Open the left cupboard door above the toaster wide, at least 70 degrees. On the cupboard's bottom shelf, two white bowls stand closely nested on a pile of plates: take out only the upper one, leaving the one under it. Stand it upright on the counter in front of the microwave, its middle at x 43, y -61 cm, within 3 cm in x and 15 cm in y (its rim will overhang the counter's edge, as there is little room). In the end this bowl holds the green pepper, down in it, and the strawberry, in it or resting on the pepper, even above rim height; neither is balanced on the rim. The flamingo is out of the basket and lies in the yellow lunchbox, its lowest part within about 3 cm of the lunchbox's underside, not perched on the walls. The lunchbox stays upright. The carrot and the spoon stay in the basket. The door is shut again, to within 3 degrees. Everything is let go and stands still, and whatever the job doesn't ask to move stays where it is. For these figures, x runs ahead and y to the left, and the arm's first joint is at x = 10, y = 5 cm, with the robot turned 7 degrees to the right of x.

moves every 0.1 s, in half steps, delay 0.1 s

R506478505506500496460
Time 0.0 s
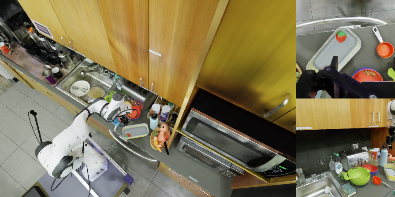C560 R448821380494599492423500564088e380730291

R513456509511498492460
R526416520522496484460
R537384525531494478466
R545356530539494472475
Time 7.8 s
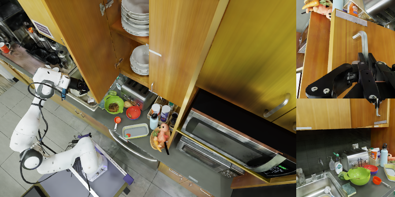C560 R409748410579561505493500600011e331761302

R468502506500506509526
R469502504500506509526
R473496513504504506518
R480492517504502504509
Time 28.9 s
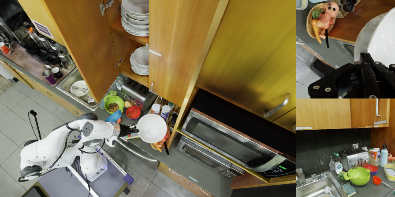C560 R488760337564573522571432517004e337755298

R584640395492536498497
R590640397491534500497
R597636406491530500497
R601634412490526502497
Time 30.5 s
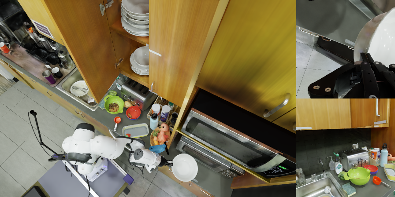C560 R549834300568573494573432492004e417728312

R601620486
R583620495496498500497
R562618502493496501497
R546612506493496501497
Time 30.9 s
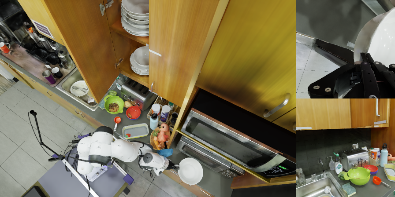C560 R562852297567574492573432492004e440737311

R536602509491496500497
R528592507491494500497
R521566506491494500497
R515544505494494499497
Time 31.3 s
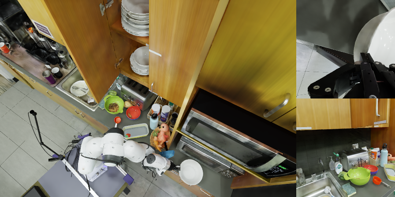C560 R566871297567574491574433493004e454748313

R512524504494494499497
R508512502496494500497
R503508504496496500497
R498510504496496503497
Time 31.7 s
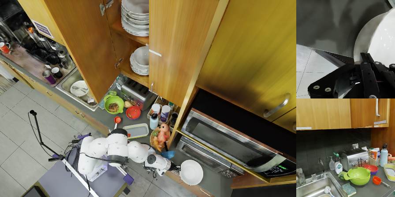C560 R568874297568573490573432494004e458752313

R496512504496496503497
R496512504496494503497
R495512506496494503521
R495512506496494504521
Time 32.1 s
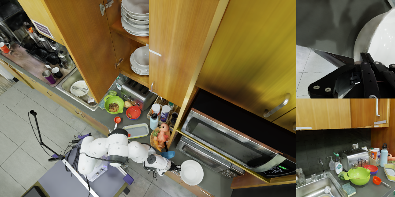C560 R569874297568572490572431494004e458752313

R493512505497494505519
R490516506496496507511
R488518505496496507500
R488518505496496507500
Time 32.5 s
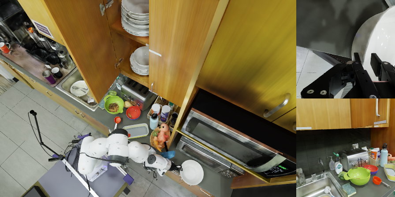C560 R569873297569572490572430495025e459753313

R488514505499498506500
R491510504
R494504504
R496500504
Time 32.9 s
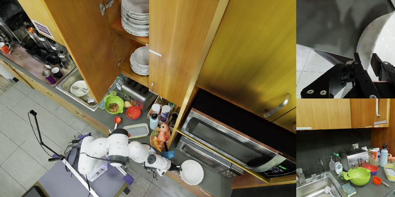C560 R568875297568573490573432497025e459753313

R496498503
R497496501
R497496501
R498496499
R498496499
R497496501
R497496501
R497496501
R498496499
R496498498
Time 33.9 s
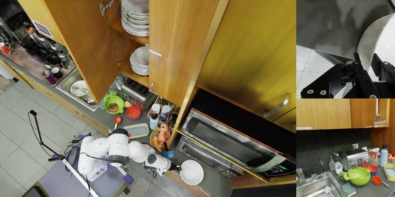C560 R568875298567573490573432496025e459753313

R496498500
R496500500
hold
hold
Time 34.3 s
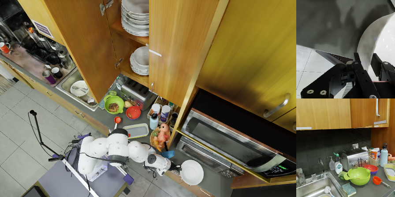C560 R568875298567574490574432496025e459752313

hold
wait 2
R479474503
R456448507
R423402515500496500500
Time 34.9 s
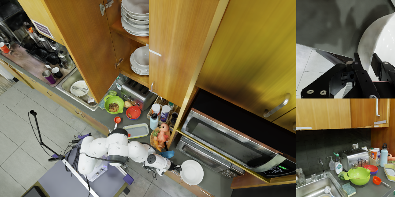C560 R567874298567574490574432496025e457751313

R398364525502494501500
R377332534504492502500
R365314542505490503500
R356306546505488503500
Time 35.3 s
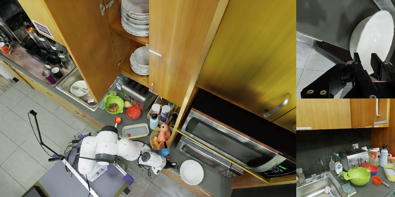C560 R556857300568573492573432497025e440738313

R351304546505488503500
R350308549504484502476
R350310554502482501476
R350314558498480499478
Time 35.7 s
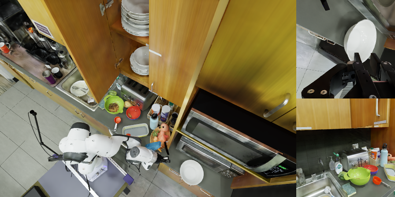C560 R538829307566575498575434499018e402727312

R351318564496478498487
R352322566493474496500
R354324567492472494500
R353330569492472494500
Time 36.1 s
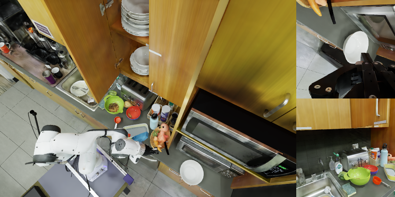C560 R517803317564576505576436509001e362734310

R354336572490474493500
R351344577491474491500
R352346580493474492500
R349356585496474491500
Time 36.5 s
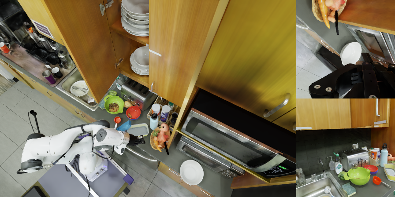C560 R493782330564576511573436524001e337754304

R347362591498474490500
R343374598500476491500
R340382603502476492500
R339390605502478492500
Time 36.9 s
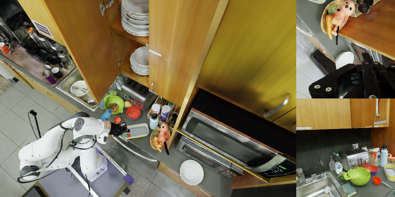C560 R468765344564575517566435538001e326772296

R339392607504480493500
R336394608504480493500
R335392609505480494500
R337392610504480496500e522472466
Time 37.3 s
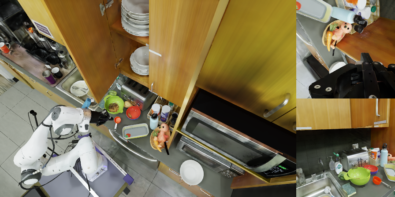C560 R442753360564573524558434548001e324781290

R336390612504480496500e527454473
R341390619506482496500
R347390626505486498500
R374396643508502497500
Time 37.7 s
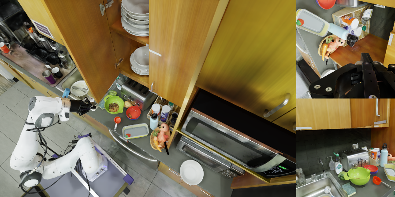C560 R415743376565570531548431555001e324783288

R400402658509518496500
R448414657511524496500
R487422650510526498500
R531432621511518501500
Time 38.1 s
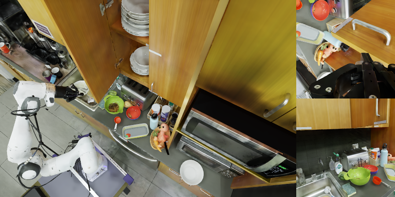C560 R397736396570565528546428552001e324777297

R556438593511510505500
R570440544512496506500
R576442509514486507500
R588446482512478506500
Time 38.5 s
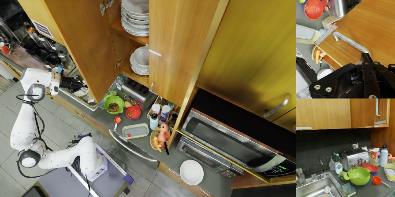C560 R404734407573565522549429550001e324772309

R603454465513472505500
R622462463512468504500
R640466463510468503500
R653470472508468502500
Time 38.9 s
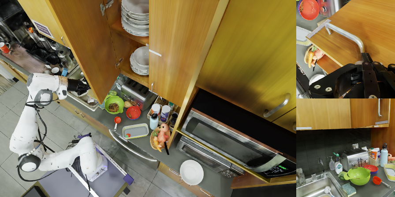C560 R419731401567566533544429555001e328767303

R661470483509470500500
R663472497507470499500
R662472508507470499500
R659472522506470501500
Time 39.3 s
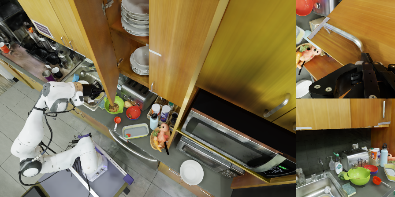C560 R439731397561567543535429560001e334759297

R660472534506472501500
R660472547508472502500
R659470558508472502500
R656470572508470502500
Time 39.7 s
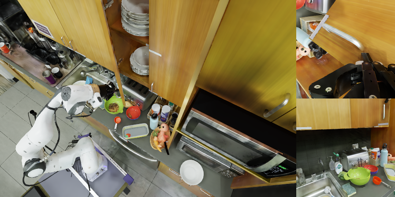C560 R456731399555567550528429565001e343749297

R655466583508470502500
R653464595508470502500
R651464605508472502500
R640466609509474500500
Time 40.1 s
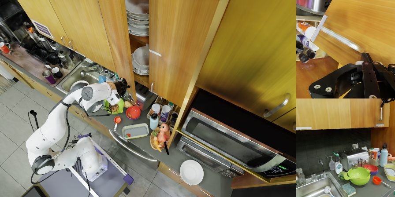C560 R473731407546567557518429568001e359737299

R631466609509476500500
R608468593509482500500
R592468575507488499500
R572468557507494499500
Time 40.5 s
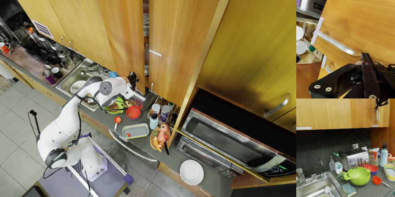C560 R487731420538568563510429570001e375729305

R562470542507496499500
R550472530507498499500
R546476521507500499500
R542478514507502499500
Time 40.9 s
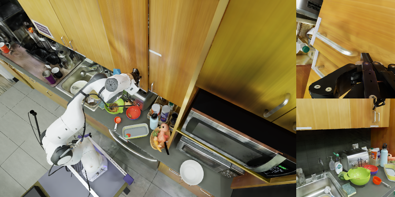C560 R489730424536567565507429570001e381727308

R541482512507502499500
R541482512507504499500
R542484510506504501500
R538486510506504501500
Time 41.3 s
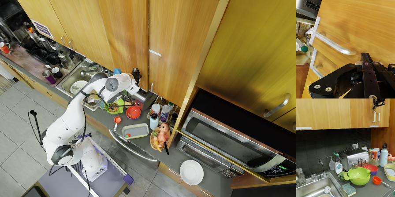C560 R490729425536567565507428569001e382727308

R529490510
R516494508
R504496506
R497498501
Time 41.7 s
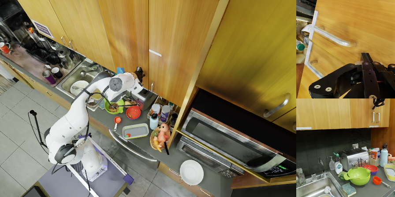C560 R495727426537566566508427568001e385726310

R496498500
R496498500
R481498479
R467498459
R443506422498500499500
R422520389
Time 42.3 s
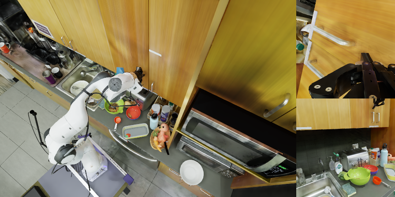C560 R494725424537565567508426567001e382727307

R413558380490494502540
R411590383487488500540
R424638410479480501540
R439674435473476500540
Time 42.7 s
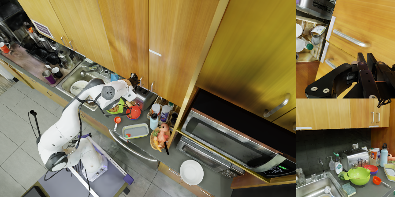C560 R486730412536567565506428570016e375730301

R453700456470472501540
R461708467469470500540
R466706474468470497540
R469702478469470495539
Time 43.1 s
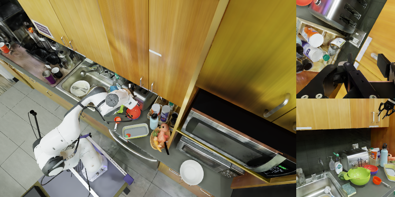C560 R479760408525577558496441580054e371732296

R469698486469470495530
R470698494468470493522
R470696505466470492513
R469696513466470492505
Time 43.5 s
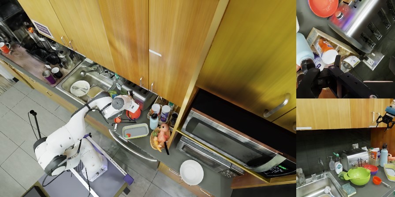C560 R475785409517584552485450586082e374731297

R466692523465470494500
R467688530465470494500
R461680541467470495500
R457676550467470495500
